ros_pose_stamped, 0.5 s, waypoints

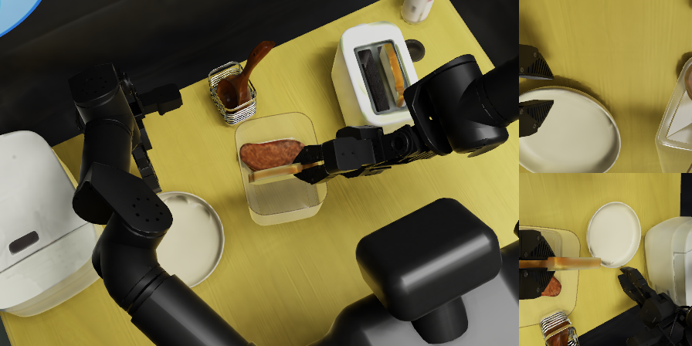R 330 3 237, 33 51 -79, 94 -27 22, 8. L 483 252 66, -42 4 -91, -90 8 42, 26. Camera 27 241 1360, 28 -14 -95, -45 -89 0
right_pose: {position: {x: 0.3305, y: 0.0035, z: 0.2365}, orientation: {x: -0.735, y: -0.596, z: -0.308, w: 0.099}}
right_gripper: {position: 0.0079}
left_pose: {position: {x: 0.4827, y: 0.2518, z: 0.0663}, orientation: {x: 0.660, y: -0.719, z: -0.161, w: 0.145}}
left_gripper: {position: 0.0261}

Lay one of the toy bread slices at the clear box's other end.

right_pose: {position: {x: 0.3304, y: 0.0040, z: 0.1645}, orientation: {x: -0.738, y: -0.596, z: -0.304, w: 0.091}}
right_gripper: {position: 0.0000}
